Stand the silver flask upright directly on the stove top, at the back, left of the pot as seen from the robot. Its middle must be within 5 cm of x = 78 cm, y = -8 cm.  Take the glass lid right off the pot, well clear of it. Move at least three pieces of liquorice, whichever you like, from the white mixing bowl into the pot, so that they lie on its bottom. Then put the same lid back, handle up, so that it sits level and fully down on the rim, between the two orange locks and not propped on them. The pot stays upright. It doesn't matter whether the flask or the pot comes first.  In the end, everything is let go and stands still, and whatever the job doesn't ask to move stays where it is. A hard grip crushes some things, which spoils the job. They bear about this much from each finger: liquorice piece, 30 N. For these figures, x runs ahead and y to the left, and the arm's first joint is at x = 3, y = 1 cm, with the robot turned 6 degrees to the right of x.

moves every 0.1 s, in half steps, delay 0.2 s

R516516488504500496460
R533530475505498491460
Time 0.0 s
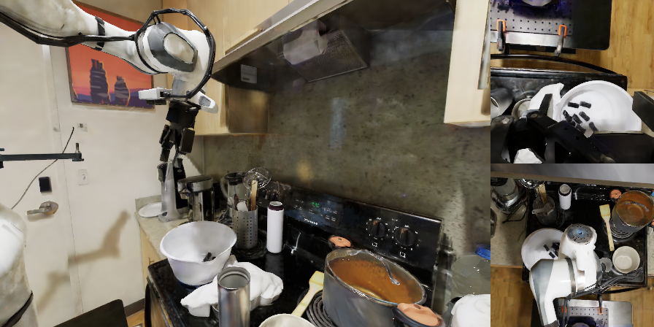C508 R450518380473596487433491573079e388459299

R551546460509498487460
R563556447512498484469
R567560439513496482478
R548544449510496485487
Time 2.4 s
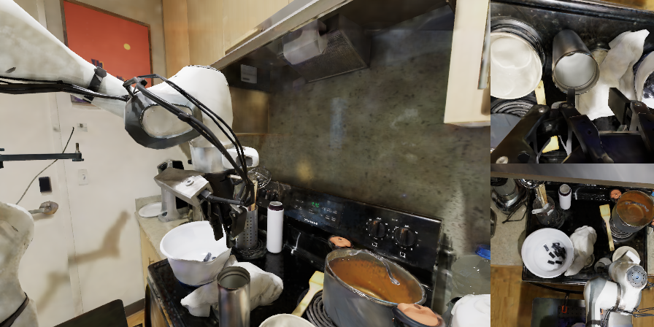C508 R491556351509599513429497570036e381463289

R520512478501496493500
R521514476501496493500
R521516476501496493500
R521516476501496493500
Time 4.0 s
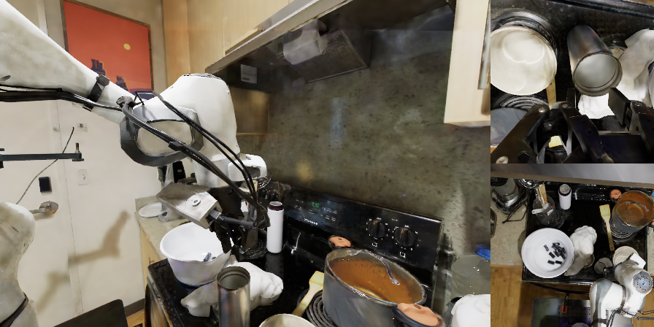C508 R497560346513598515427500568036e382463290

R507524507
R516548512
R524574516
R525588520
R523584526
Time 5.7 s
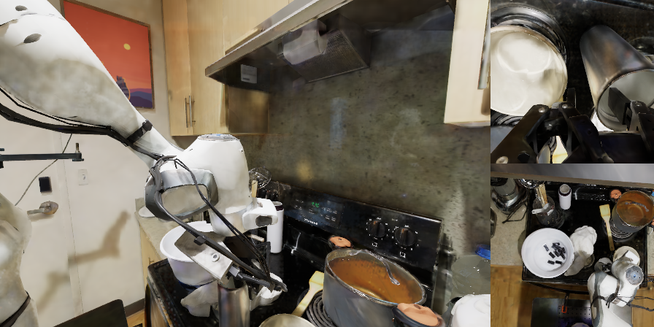C508 R503584348515598513427502568036e402458301

R494504516
R495502517
R495500517
R494500516
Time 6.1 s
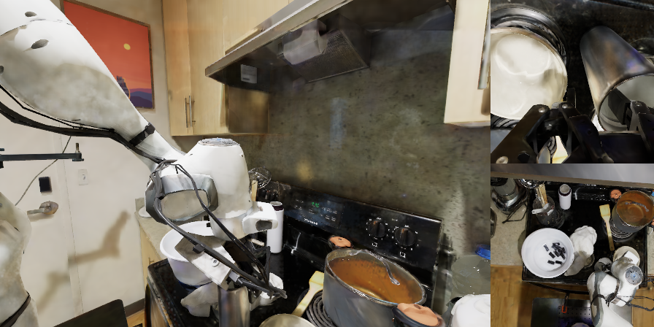C508 R503586348515598512427502568036e403458302

R497500513
R498500509
hold
hold
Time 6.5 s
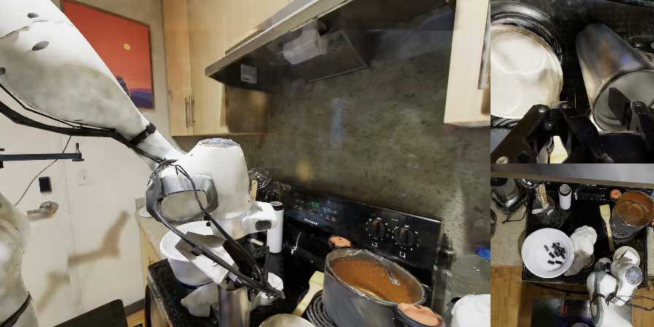C508 R502586349514598514427500569036e404458302

hold
hold
R500500500500500500464
R500500500500500500464
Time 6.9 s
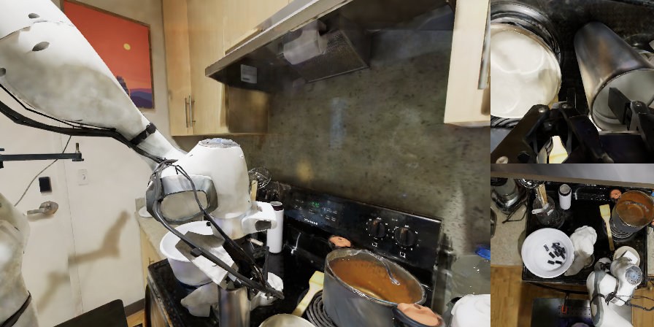C508 R502586350514598515427500569036e404458301

R500500500500500500466
R500500500500500500476
R500500500500500500485
R499500499500500500494
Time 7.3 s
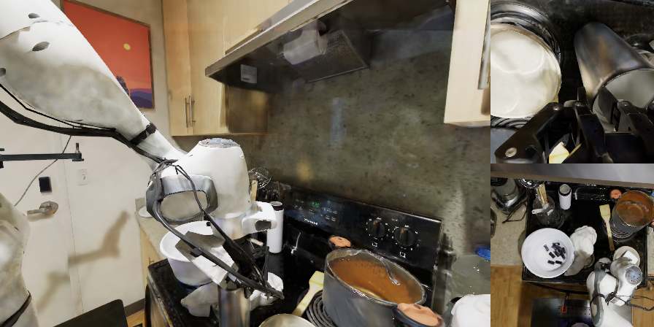C508 R502586350514598515427500569011e404458301

R499500499500500500494
R499500499500500500494
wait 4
R499476499
R499452499
R501408501
R504368501
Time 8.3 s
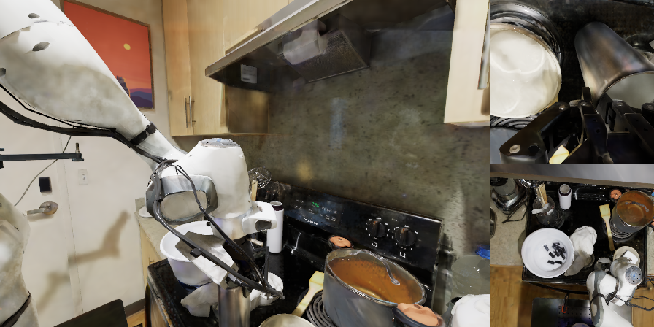C508 R502585350514598515427500569006e403458301

R529348518
R550348534
R565390547496504499494
R574434555493506502494
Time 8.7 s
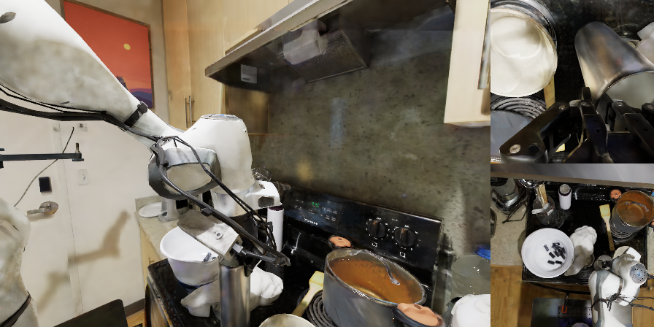C508 R504572352514597518426498567006e398458297

R577468563492506503494
R560490553492506506494
R563498559493506505494
R570498562495506506494
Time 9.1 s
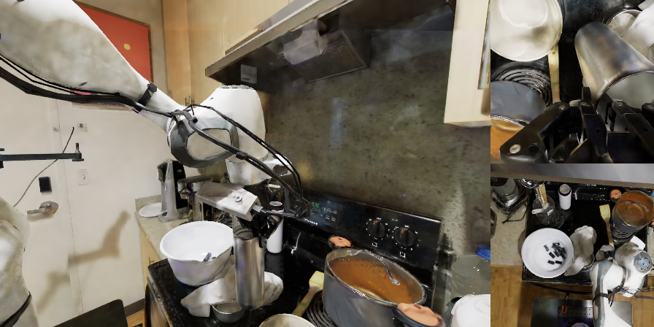C508 R513561359516597518425500567006e400458300

R579494570496506504494
R566490558497506503494
R566494564497504503494
R566496570
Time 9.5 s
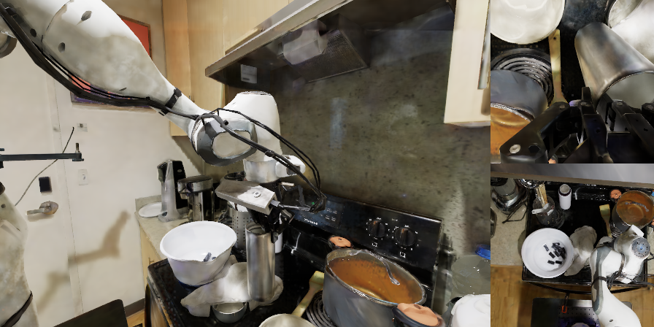C508 R521562366515597516426500567006e409457308

R574496579
R559494566
R557498572
R554500578
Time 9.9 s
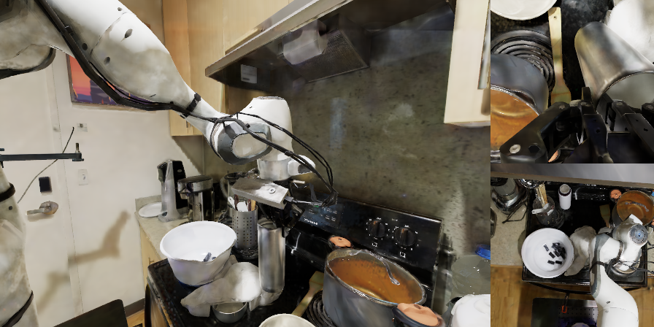C508 R528563373515597516427500568006e416458315

R558500589
R545498572
R543502578
R540504584498502506494
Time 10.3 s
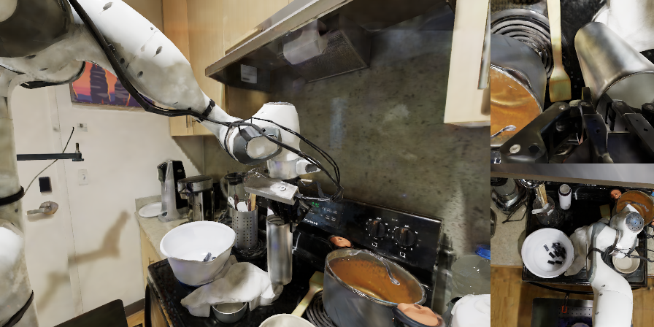C508 R536564384516597516427501568006e424461325

R543504597498502506494
R533502580499504504494
R532506585499506504494
R531508589499506504494
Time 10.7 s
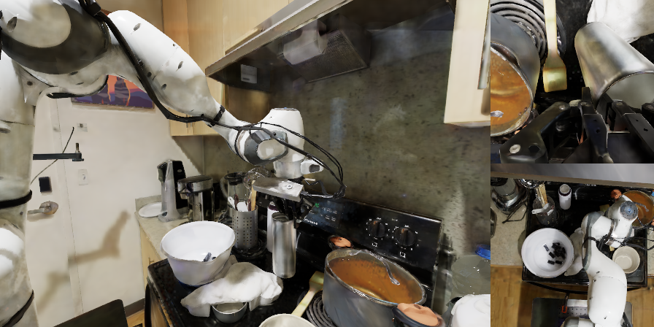C508 R541566394516598516425501567006e430464332

R533508599499506504494
R526504582500506506494
R526506585499506507494
R528506589499506507494
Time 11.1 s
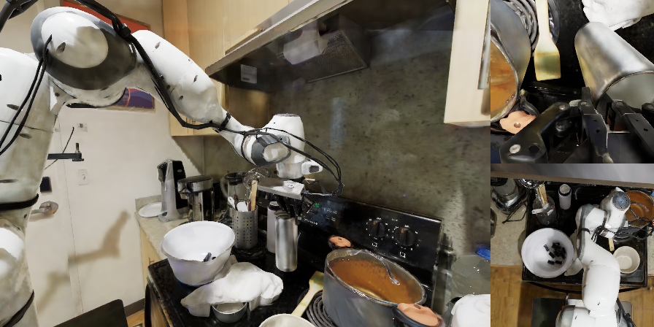C508 R545568404516597516425502566006e435468339

R531508600499506504494
R525504584499508504494
R523520582499508504494
R523530577500508506494
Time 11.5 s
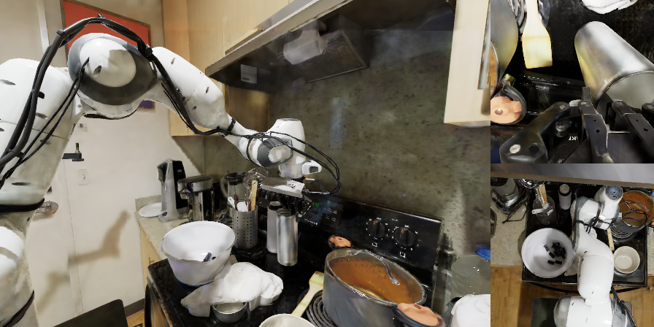C508 R548571415516598515425502566006e439473345

R523534574500506506494
R521528561500506506494
R514530545500506506494
R509526529500508506494
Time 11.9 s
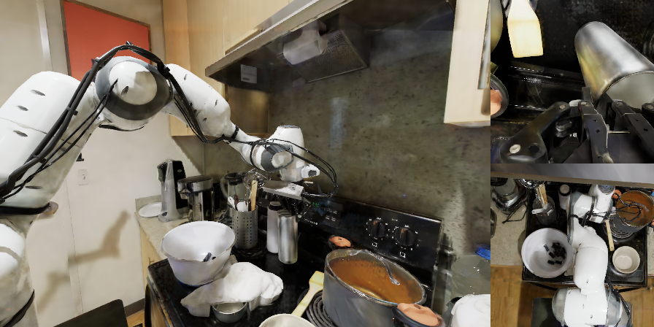C508 R551576424516598515425502566006e443479351

R505524521500508506494
R504520517502508504494
R504514517503508503494
R505508518503508503494
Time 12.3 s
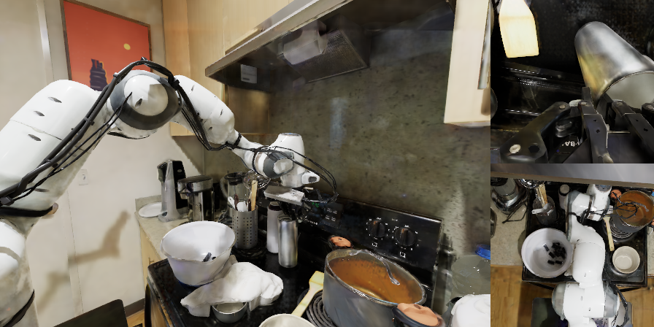C508 R552582426515598514425502566006e446483354

R505506518503506503494
R505508518503506503494
R505510518504506501494
R507510517504506501494
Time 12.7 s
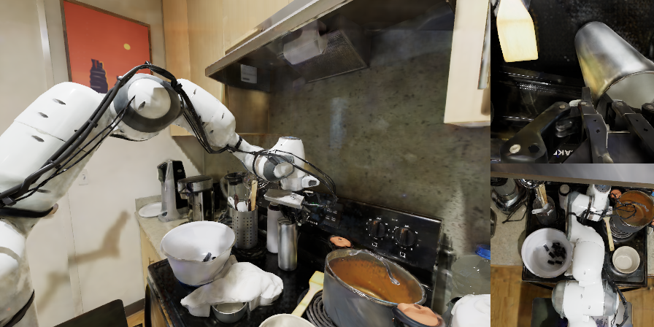C508 R551584426514598513425502566006e447484355

R507506517504506501494
R504506514503506503494
R504506514503506503494
R504506514503506503494
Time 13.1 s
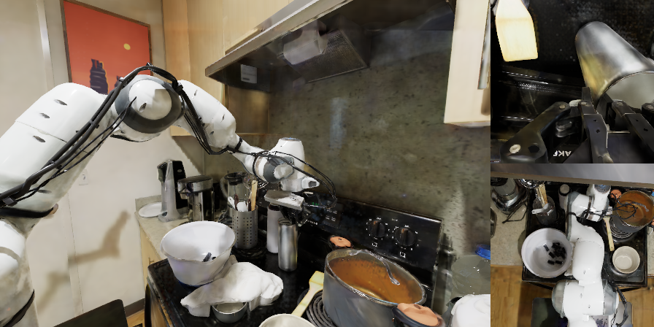C508 R552585427515598514426502567006e447484355

R504506514503506503494
R502506513503506503494
R502506510
R500504506
R500504503
hold
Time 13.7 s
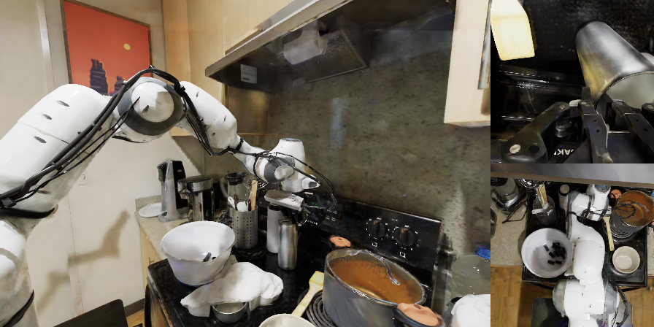C508 R552586428514598515427500568006e448485355

R499504499
R497504497
R497504497
R497504497
R497504497
R497504497
R497504497
R497504497
R497504497499500501528
R497504497499500501528
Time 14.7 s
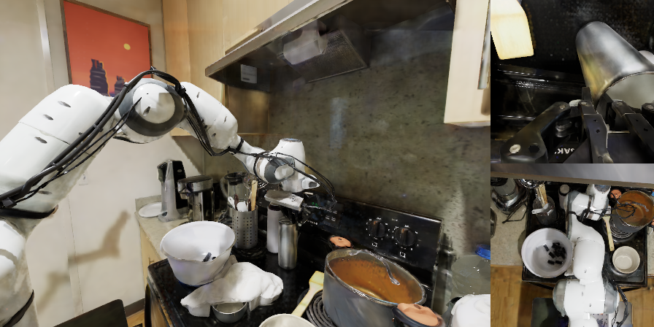C508 R552586429514598515427500569006e448485356

R497502497499500501527
R501492499500500500518
R504480501501500499509
R504478501
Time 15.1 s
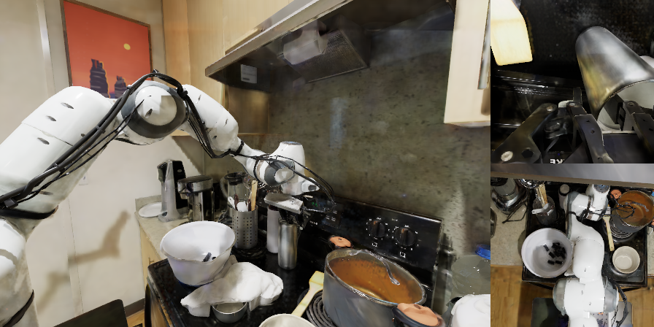C508 R552588429513598514427500569024e449486356

R503480500
R498486496
R497492495
R494496495
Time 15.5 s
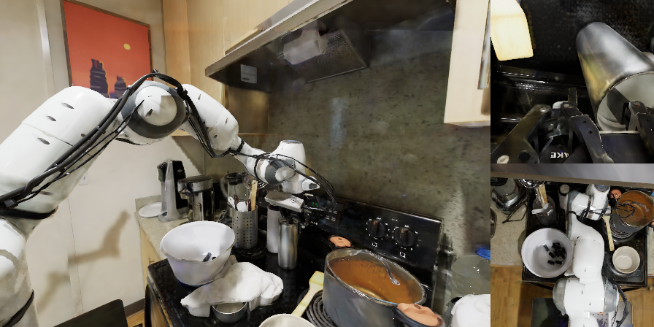C508 R553587429514598515427500569034e449486356

R496500496
R496502496
R496502496
R497478497
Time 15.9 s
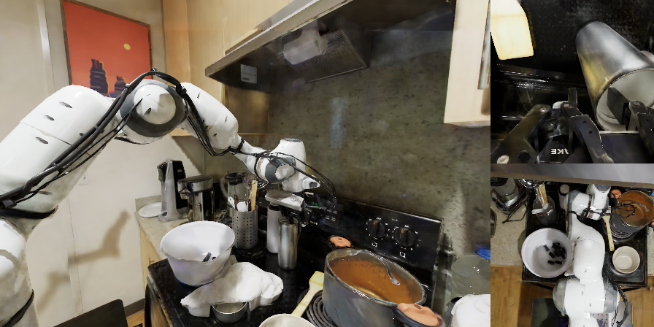C508 R553586429514598515427499569034e448486355

R497452497
R501408487
R509374478
R515390468499516499500
R519422463499532499500
R522462460499544499500
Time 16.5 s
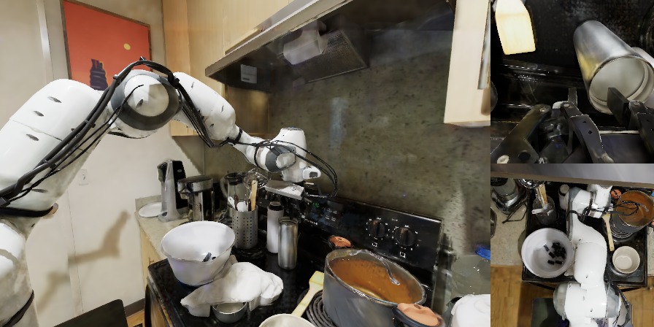C508 R552577428513598515427499569034e447483353

R523488459497550500500
R521500455496552499500
R523500451496554499500
R522496448497554497500
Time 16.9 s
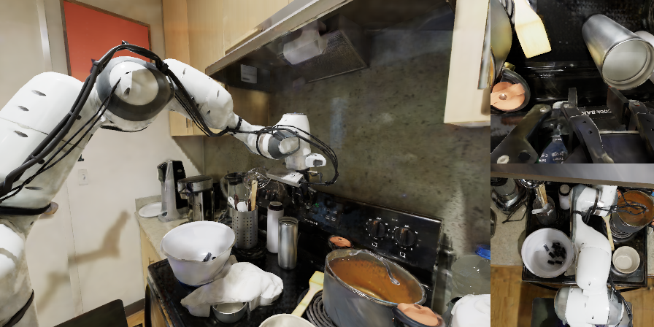C508 R556565421516598513444498583034e444479350

R524492446497554497500
R524490446499554499500
R522490448499554499500
R522492448499554499500
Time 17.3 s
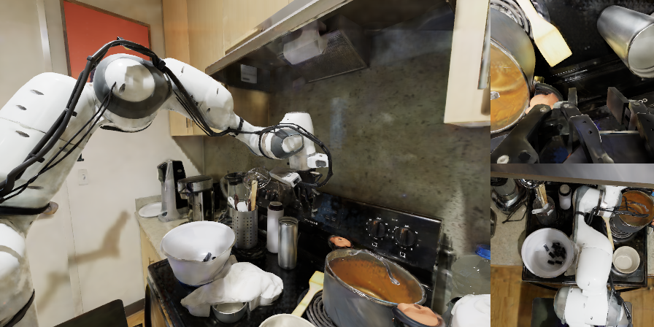C508 R560565413518598507469499595034e444478350

R522492448497554497500
R523494451497554497500
R526494453497554497500
R530496454499554499500
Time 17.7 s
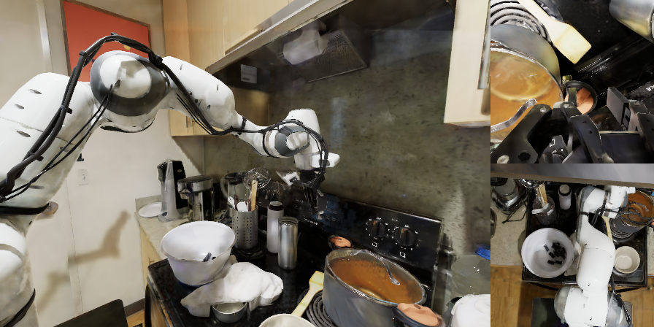C508 R564563404519598502497499600034e444478350

R534498455496554499500
R541498456496554499500
R546498460494554498500
R552500463496554496500
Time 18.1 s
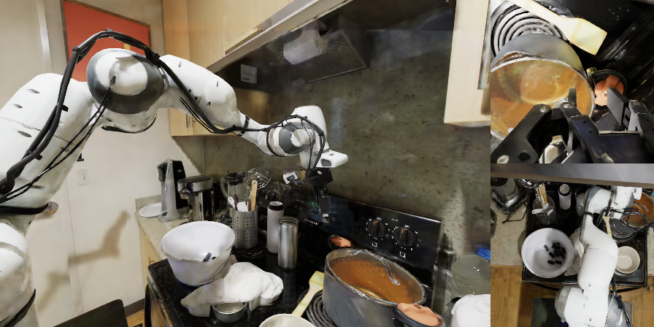C508 R566563396518598498521498598034e444478349

R555502466496554496500
R558502468496554496500
R559502470496554499500
R563504471497554497500
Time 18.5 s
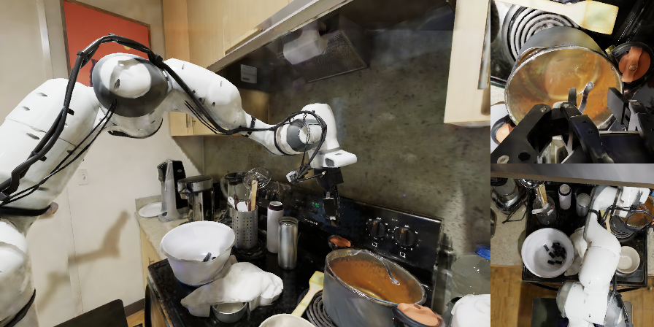C508 R571562387515598492551499586034e447481350

R565504472497554497500
R565506475499552499500
R561508482500548497500
R553508494500536497500
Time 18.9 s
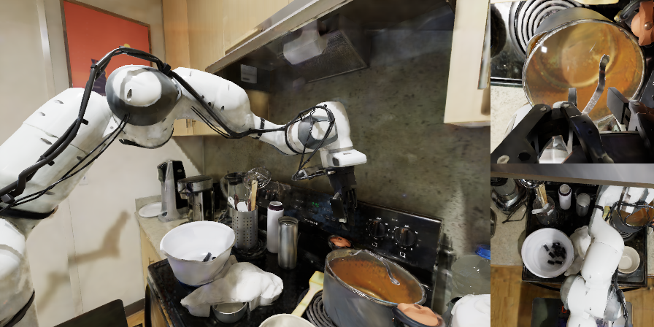C508 R576561379512598487571501570034e451485351

R548508500500530497500
R541508505500526497500
R537506506500522497500
R536506508500520497500
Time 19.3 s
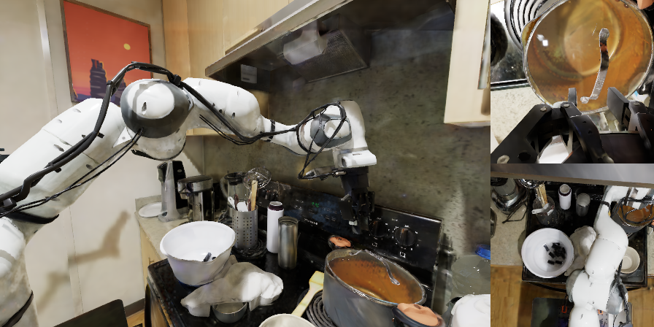C508 R581562373509598484585501553034e457492351

R532506509500516497500
R530508511500514497500
R530508511500514497500
R529508510500512497500
